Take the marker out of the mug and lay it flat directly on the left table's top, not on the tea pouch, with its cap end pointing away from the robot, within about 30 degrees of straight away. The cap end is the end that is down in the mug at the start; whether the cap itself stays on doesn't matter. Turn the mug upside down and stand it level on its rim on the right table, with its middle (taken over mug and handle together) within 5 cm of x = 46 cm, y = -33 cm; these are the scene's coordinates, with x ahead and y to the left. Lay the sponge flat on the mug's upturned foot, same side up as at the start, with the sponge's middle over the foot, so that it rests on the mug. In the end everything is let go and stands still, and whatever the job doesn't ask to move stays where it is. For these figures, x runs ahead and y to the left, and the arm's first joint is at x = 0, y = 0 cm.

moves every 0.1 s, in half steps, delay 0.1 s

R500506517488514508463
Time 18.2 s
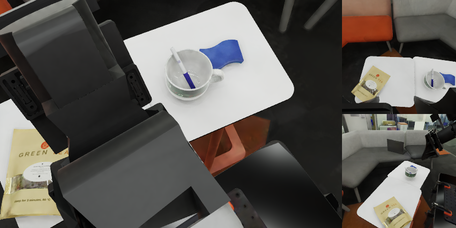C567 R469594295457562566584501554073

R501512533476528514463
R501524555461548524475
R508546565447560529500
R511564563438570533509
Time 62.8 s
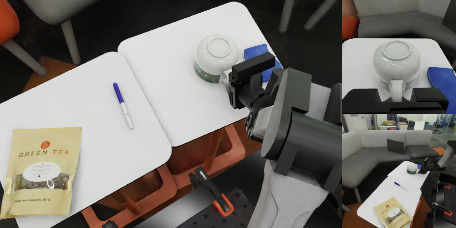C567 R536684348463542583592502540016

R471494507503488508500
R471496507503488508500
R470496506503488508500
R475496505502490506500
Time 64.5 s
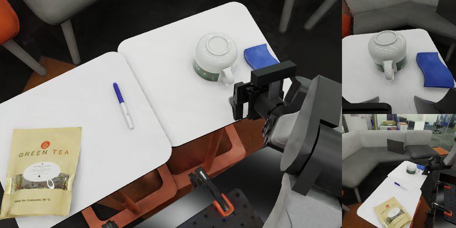C567 R546681337471550581595507530074

R617456515492552491500
R600460534497544492500
R574462552504530492500
R553476553507520496500
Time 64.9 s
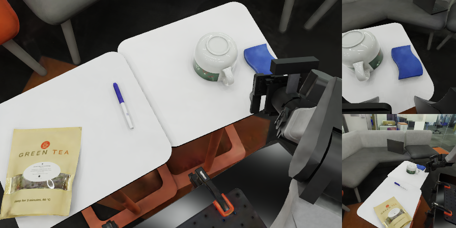C567 R559679339491557582600504508074

R534488532504514499500
R521492513501510502500
R512484504503506501500
R514476510506506498500
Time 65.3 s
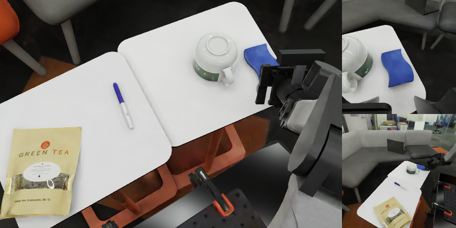C567 R563680342496558581600504503074

R518472512508506497500
R518472512509504499500
R518472512509504499500
R515472512508502497500
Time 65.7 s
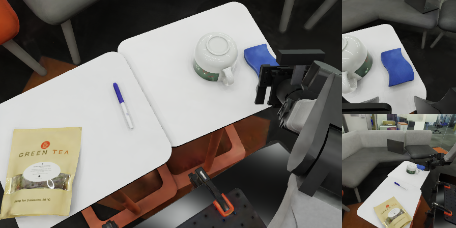C567 R563680342496558581600504502074

R512472514508502497500
R512474514508500497500
R511474512508500497500
R511476512507500496500
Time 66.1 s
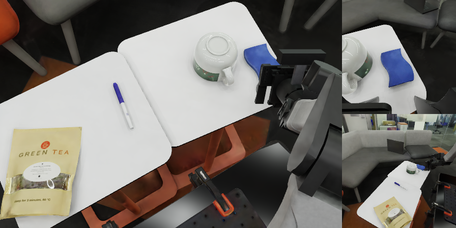C567 R563680342496558582600504501074

R508480509
R506486505
R504492502
hold
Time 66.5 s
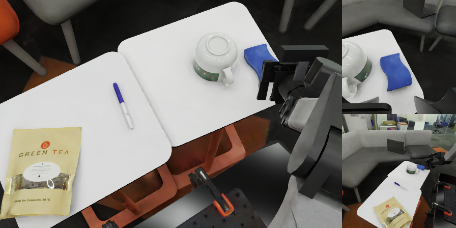C567 R564677344497555583600503501074

R499504496
R499504496
R499504496
R498504497
R498504497
R498504497
R498504497
R498504497
R498504497
R498512501
R499518506
R499528513
R499538520
R496550522
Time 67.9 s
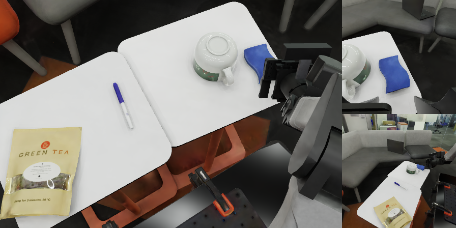C567 R566675347498553585600501501074

R490562517493500504500
R488560515493500504500
R486554519493500504500
R486548522493500504500
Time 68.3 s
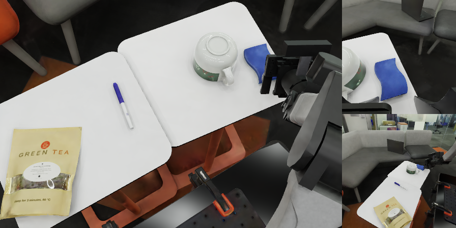C567 R567678350499553585600501501074

R484548523492502506500
R484552518490502507500
R483558514487502506500
R482562505486502507500
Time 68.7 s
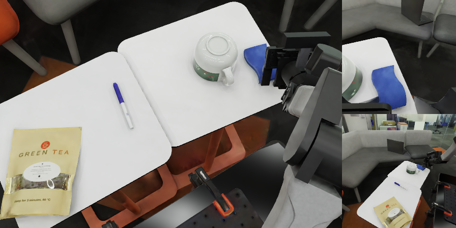C567 R568678356499551586600499501074

R481564501486502507500
R480562492487502509500
R479558487488502508500
R478556486488502508500
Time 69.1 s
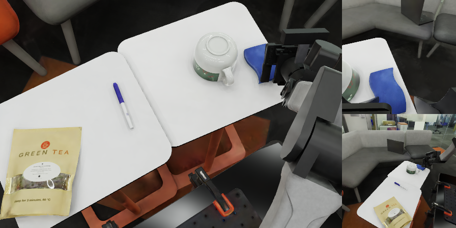C567 R569679358499551586600500501074

R479554487488500508500
R479554487488500508500
R479554487488500508500
R478548486490500507500
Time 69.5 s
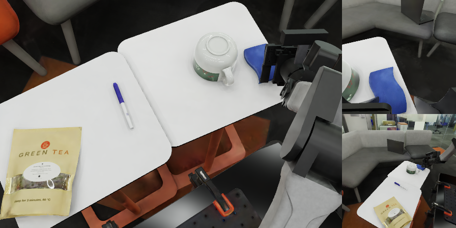C567 R568681358499552585600500501074

R485530488492500506500
R492512496
R492510496
R495508496
